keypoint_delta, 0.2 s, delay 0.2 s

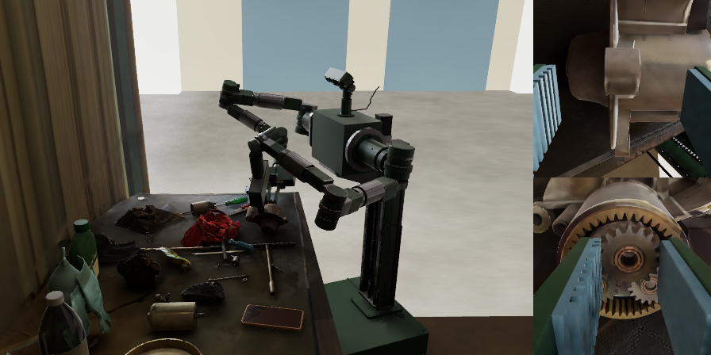R 21 724 1733, -14 51 -85, -97 12 23, 23. L -15 690 1607, 8 89 45, 15 -46 88, 50. Camera 818, 0 34 94, 100 0 0

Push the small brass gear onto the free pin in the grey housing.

R500502495478503506522498495 L500500500501498505500502497
